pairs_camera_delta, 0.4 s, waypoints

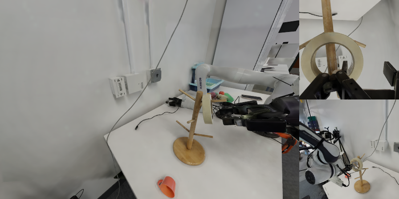R 238 54 305, -83 18 53, -46 31 -83, 61. Camera 499, -5 -89 -45

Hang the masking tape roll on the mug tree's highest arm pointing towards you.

position x=+36 y=-14 z=-31 rotation rx=+0.8 ry=-0.8 rz=+0.5 grip=-1
